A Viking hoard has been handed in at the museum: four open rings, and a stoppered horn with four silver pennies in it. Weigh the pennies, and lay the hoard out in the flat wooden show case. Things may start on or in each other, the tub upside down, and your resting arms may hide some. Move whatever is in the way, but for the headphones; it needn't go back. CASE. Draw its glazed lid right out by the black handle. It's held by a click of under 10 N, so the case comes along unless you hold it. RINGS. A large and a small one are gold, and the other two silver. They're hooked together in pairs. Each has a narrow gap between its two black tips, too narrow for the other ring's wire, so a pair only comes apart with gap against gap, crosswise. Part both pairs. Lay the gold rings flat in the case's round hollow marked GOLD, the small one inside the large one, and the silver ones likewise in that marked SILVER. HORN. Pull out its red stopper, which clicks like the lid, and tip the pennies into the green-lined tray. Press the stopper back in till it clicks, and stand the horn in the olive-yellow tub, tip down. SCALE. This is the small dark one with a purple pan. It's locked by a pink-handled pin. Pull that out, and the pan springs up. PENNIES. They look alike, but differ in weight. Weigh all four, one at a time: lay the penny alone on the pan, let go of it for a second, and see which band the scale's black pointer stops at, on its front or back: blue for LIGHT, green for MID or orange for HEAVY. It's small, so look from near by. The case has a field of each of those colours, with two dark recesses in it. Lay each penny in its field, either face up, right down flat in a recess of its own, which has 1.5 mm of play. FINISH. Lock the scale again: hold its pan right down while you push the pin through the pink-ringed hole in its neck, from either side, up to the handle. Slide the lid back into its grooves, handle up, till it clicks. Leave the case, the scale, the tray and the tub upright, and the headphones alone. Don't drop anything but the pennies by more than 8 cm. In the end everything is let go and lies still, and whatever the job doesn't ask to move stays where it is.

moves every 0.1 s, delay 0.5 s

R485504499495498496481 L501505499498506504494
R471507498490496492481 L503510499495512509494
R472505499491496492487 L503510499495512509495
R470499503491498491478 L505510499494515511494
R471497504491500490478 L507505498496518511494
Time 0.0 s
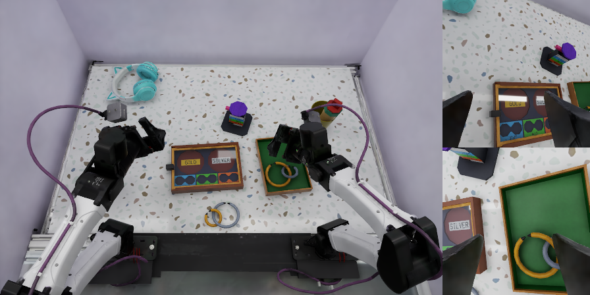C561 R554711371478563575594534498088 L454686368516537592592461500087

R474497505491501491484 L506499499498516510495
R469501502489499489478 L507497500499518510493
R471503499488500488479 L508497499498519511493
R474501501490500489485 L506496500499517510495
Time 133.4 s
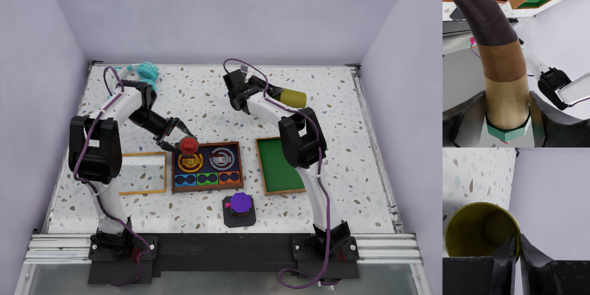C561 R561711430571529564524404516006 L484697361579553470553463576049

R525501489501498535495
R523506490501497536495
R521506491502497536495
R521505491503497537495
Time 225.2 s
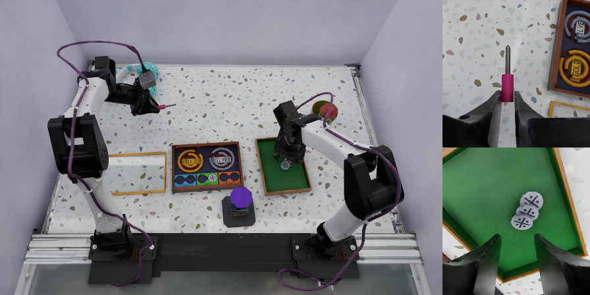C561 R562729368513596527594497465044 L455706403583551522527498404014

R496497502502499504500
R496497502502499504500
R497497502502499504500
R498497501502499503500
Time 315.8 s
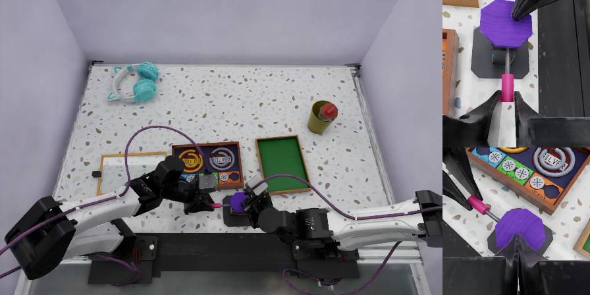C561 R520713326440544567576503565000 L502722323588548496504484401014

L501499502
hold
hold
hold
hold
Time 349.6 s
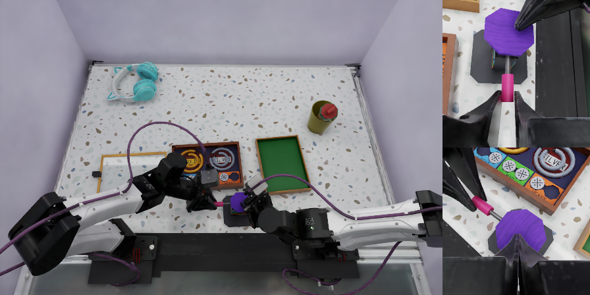C561 R519713326440544567576503565000 L504720324588546494506477403014

L499504499
L499504499
L499503499
L499503499
L499503499
L499503499
L499502499
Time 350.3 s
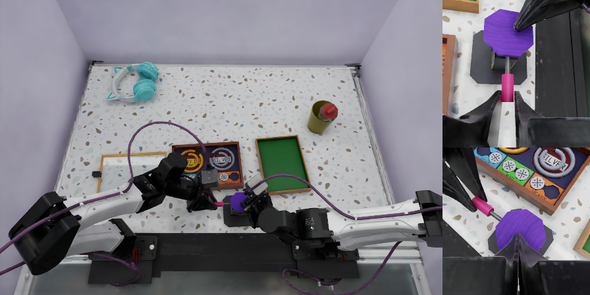C561 R519713326440544567576503565000 L504720324588546494505477403014

L499502499
hold
hold
hold
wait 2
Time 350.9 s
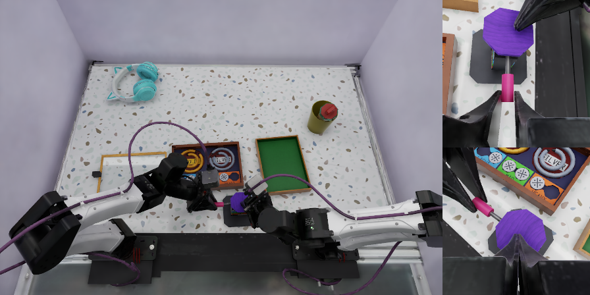C561 R519713326440544567576503565000 L504721324588547494505477403014

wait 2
L492501500
L485501501
L479501500
L475500497
L474503492497501500490
L473505488496502500490
L480506487495503501490
L487507487495504501490
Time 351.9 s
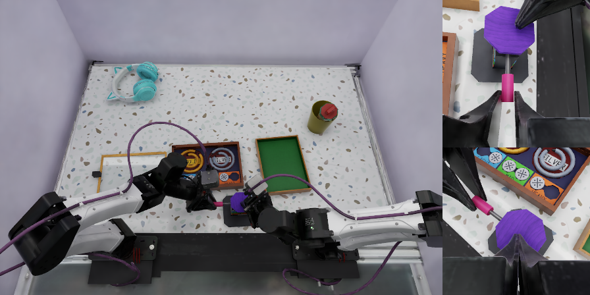C561 R519713326440544567576503565000 L503720325588547495506479402013

R500492500 L493507487495504501490
R500483500 L495506489495503500490
R500475500 L495505491495502500490
R498466500 L495505491495502500490
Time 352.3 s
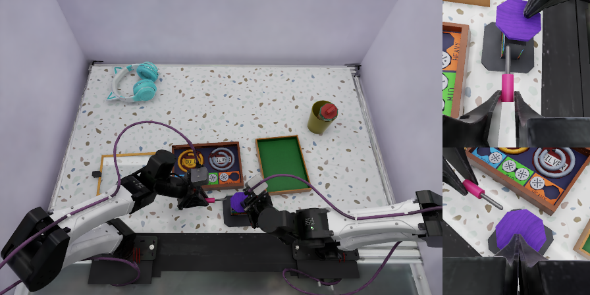C561 R519713326440544567576503565000 L496719326589546499508482402014

R498472500 L496505492496501500490
R500476500 L497503494497501500490
R501480500 L499501497
R500477500
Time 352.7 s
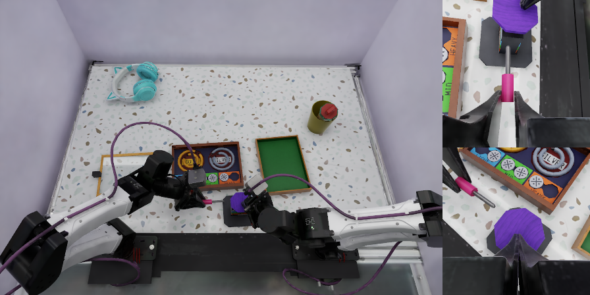C561 R520712326441545567576502565000 L495719325588547497506481402014

R498479500 L500498501
R499480500 L500498502
R499482500 L500499502
R499480500
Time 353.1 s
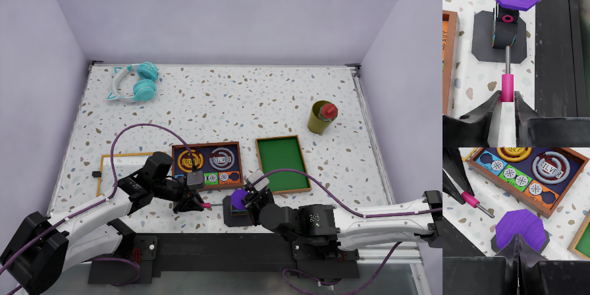C561 R520706326441545567576502565000 L494721323588547494505478403014

R498479501
R498479501
R498480501
R497483500
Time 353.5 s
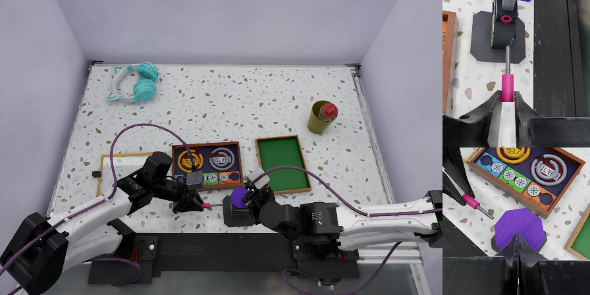C561 R520703326441545567576502565000 L494721323588547493505477403014

R498486500
R498488500
R498488500
R497488500
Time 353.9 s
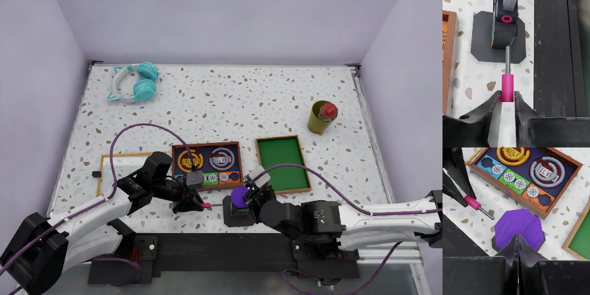C561 R520700326441546567576501565000 L494721323588547493505477403014

R497489500
R498492501
R499496501
R500499500
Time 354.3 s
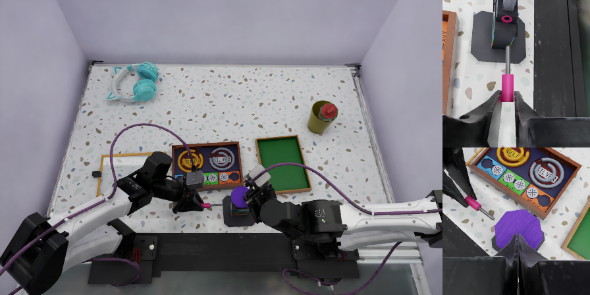C561 R520699326442546567576501565000 L494721323588547493505477403014

hold
hold
hold
L505500499501498499490
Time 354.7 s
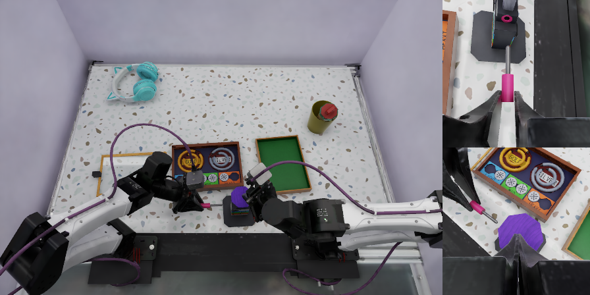C561 R519696326440544567576503565000 L494721323588547493505477403014

L509500498502497498490
L513501498503495497490
L513503498504494496490
L510502501503493497490
L506500505503494497490
L504497506503495498490
L505498505502497499490
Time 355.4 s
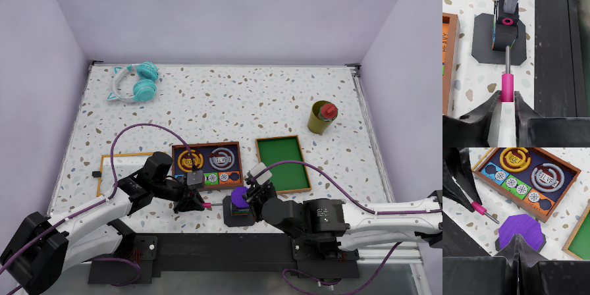C561 R519696326440544567576503565000 L495721323589546494505478403014

L506500503
L508500502500499500490
L509499503499500501490
L511496504
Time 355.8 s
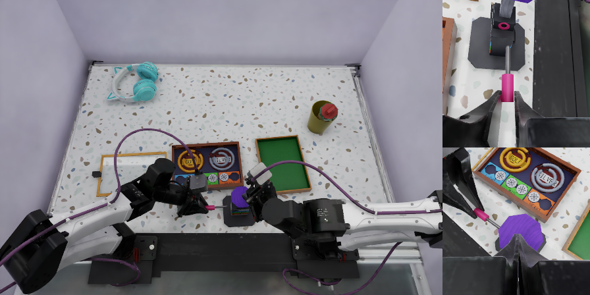C561 R519696326440544567576503565000 L497721322590544497507479402014

L513492506
L512490506
L509491506502499498490
L507491506503499498490
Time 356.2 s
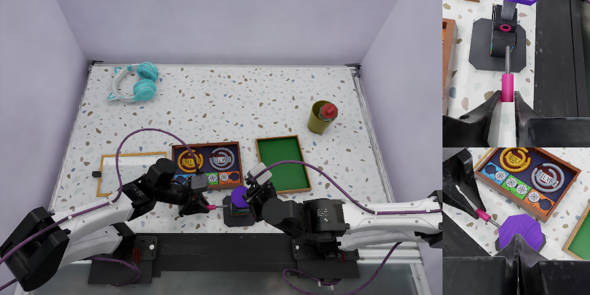C561 R519696326440544567576503565000 L498722322589545497507478403014

L507491506503499498490
L506491506503499498490
L506492505502499498490
L505493505
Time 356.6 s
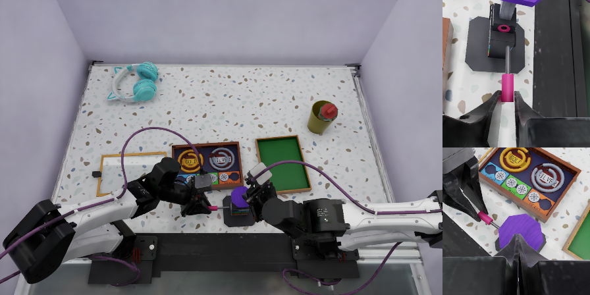C561 R519696326440544567576503565000 L499723322588547495507476403014

L504496503
L502498502
hold
hold
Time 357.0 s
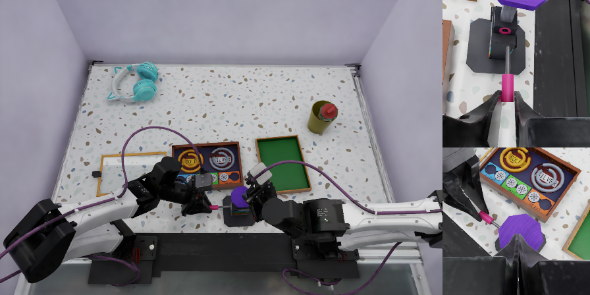C561 R519696326440544567576503565000 L500722322589546495506477403014

hold
hold
L502500500
L503500500
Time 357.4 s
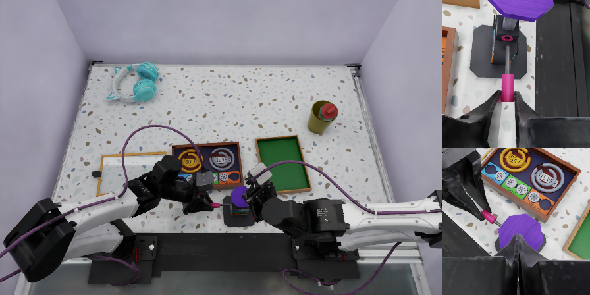C561 R519696326440544567576503565000 L501721323589545496507478403014

L504500501500501501490
L505500501
L505500502499501501490
L504501500
L502502500
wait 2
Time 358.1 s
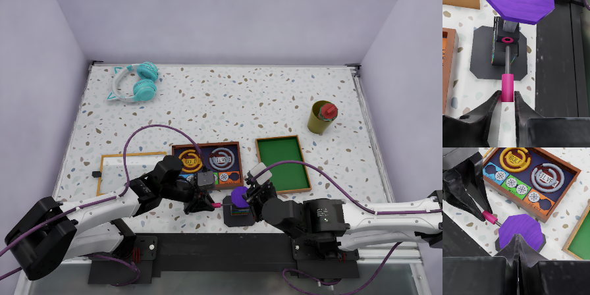C561 R519696326440544567576503565000 L502721323589545496507478403014

hold
L501500498
L501500498500501501490
hold
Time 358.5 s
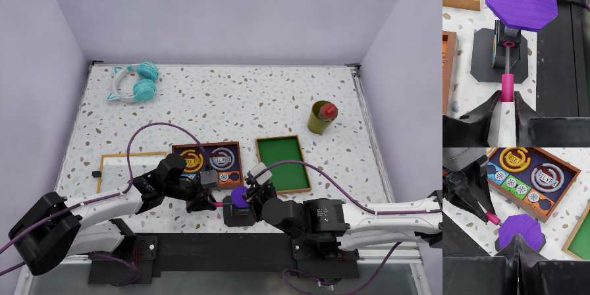C561 R519696326440544567576503565000 L503721324589546495506477403014

hold
L500502499
L502502499
L503502499499501501490
L504501500
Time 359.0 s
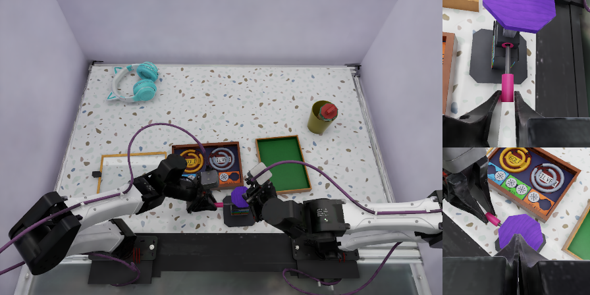C561 R519696326440544567576503565000 L504721324589546495506478403014

L502500501
hold
hold
hold
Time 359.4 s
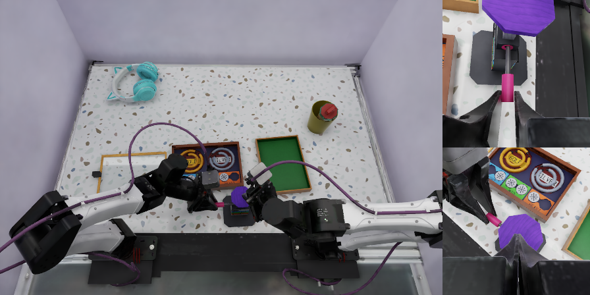C561 R519696326440544567576503565000 L504721324588546494505478403014

R500510500
R500519500
R500528500
R498529500
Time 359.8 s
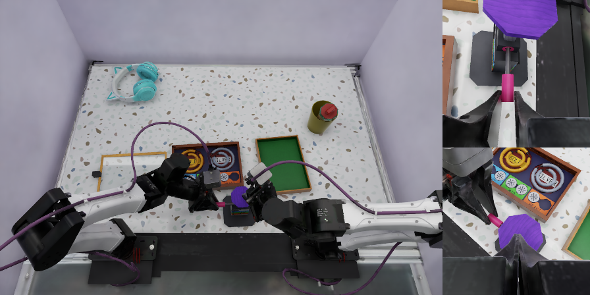C561 R519696326440544567576503565000 L505721324588547494505477403014

R496518500
R494514500500500503500
R494512500500500503500
R495515500
R496514500
R496512500
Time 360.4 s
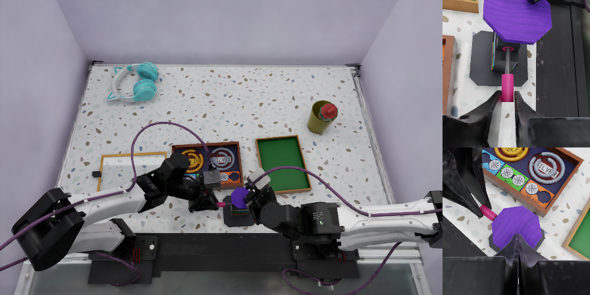C561 R521703326442546567576500565000 L505721324588547494505477403014

R496510500
R497510500
R497510500
R497510500
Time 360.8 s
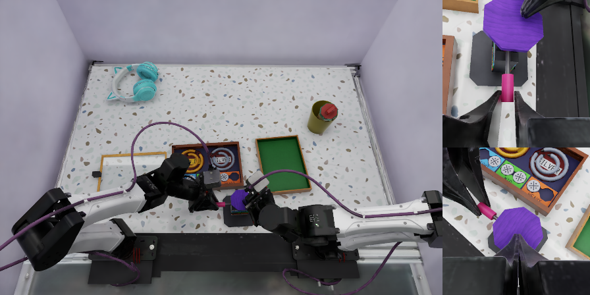C561 R520708326442546567576501565000 L505721324588547494505477403014

R498508500
R498505500
R498503500
R498503500
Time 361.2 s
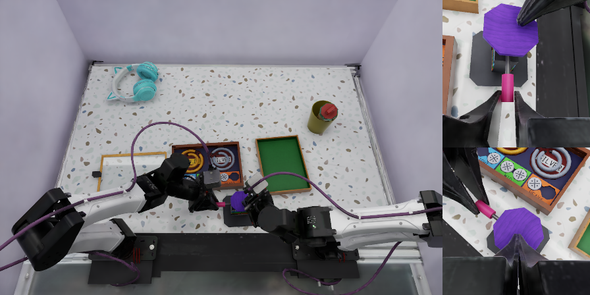C561 R520711326442545567576501565000 L505721324588547494505477403014

R498503500
R499504500
R499504500
R499502499
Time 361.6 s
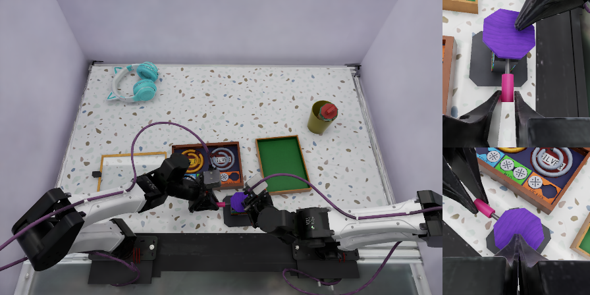C561 R520712326441545567576501565000 L505721324588547494505477403014

R499501499
hold
hold
hold
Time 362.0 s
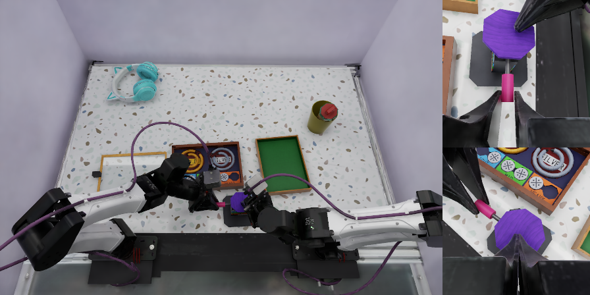C561 R520713326441545567576502565000 L505721324588547494505477403014

L502500500499501501490
L504499500
L506499501499502501490
L507499501
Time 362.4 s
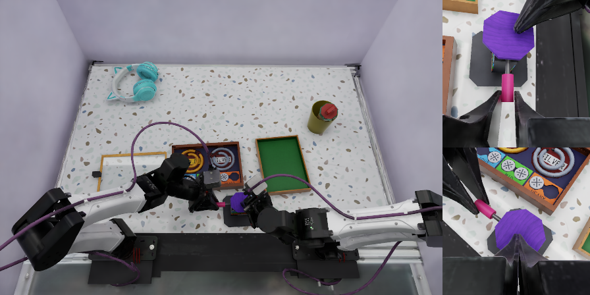C561 R519713326441544567576502565000 L505721324588547494505477403014

L505499500
L503499500
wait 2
L504499500
L507499500
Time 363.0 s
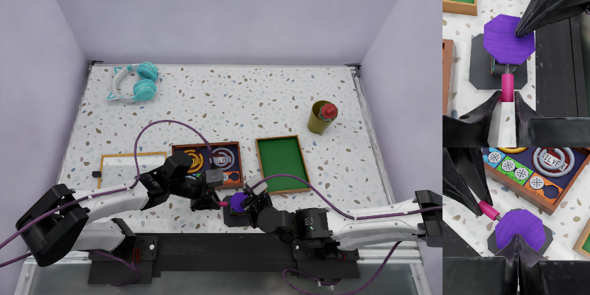C561 R519713326441544567576503565000 L507721324588547492504476403014

L510499500
L512499500500499499490
L509499500
L509499500
L509499500
L508499500
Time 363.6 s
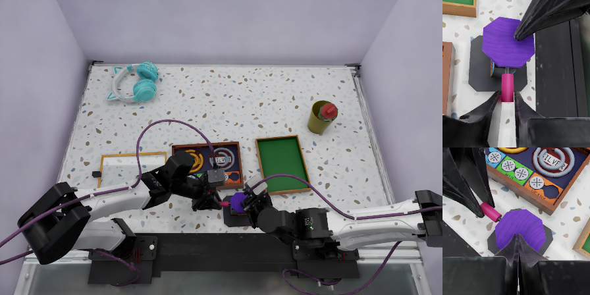C561 R519713326441544567576503565000 L508721324588547491503476403014

L509499500500498499490
L509499500
L508499500
L506499500
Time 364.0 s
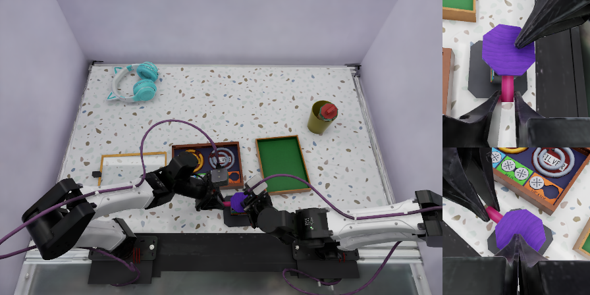C561 R519713326441544567576503565000 L510721324588547492503476403014

L504499500
L503499500
L502499500
L502499500
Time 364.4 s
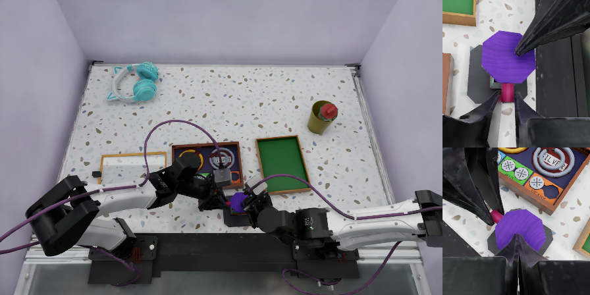C561 R519713326441544567576503565000 L512721324588546492504476403014

L502499500
hold
hold
hold
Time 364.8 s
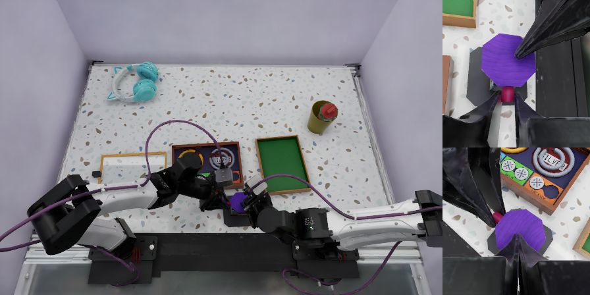C561 R519713326441544567576503565000 L513721324589546492505475403014

hold
L501499500501500500515
L501499500501500500515
L501499501501500500514
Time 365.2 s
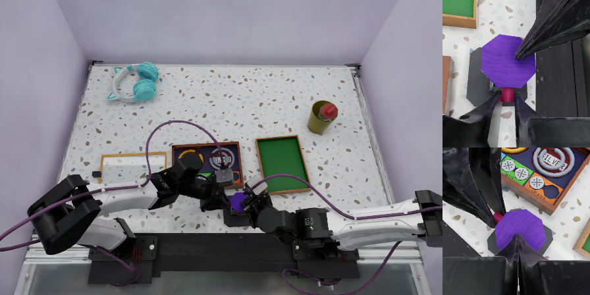C561 R519713326441544567576503565000 L513721324588546493505476403014

L498500504
L497502504
L497502503
L498502502
R500497500 L498502502
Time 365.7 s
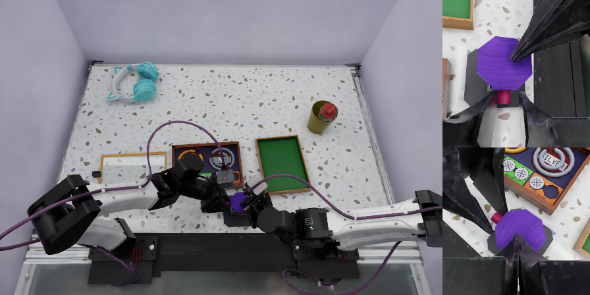C561 R519713326441544567576503565000 L514721323588546492504476403025

R501494500 L498502502
R500492500 L498502502
R500489500 L498502502
R499486500 L498502502
R498485500 L498502501
R497485501 L498502500
R495486500500500503500 L499502499
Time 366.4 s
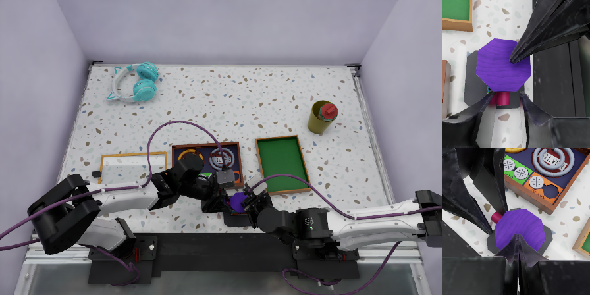C561 R520713326441545567576502565000 L514720323589546492503476403026

R494486500500500504500 L499502499
R493485500500499504500 L499501499
R494485501500500505500 L499501499
R494487500500500504500 L499501499
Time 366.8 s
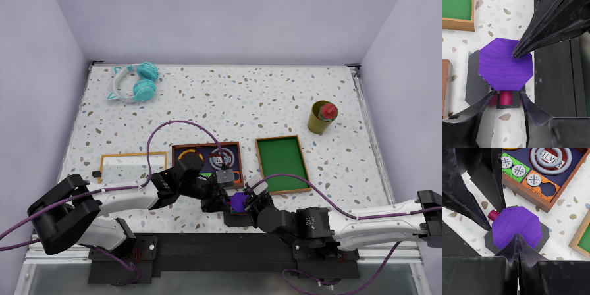C561 R521713326442546567576500565000 L514720324589546492504476403026

R496492499500499503500 L499501499
R497497499 L499501499
L499501499
L499501499
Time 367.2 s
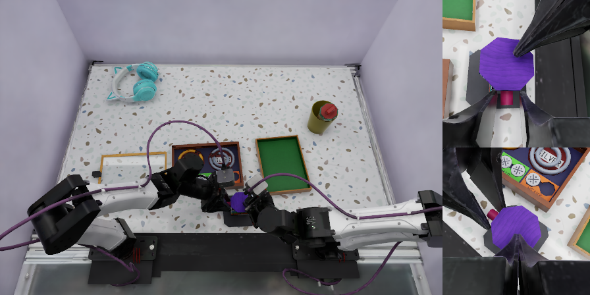C561 R521713326443547567576500565000 L514720324589546493504476403026

L499501499
L499501499
L499501499
R500489506 L484499500
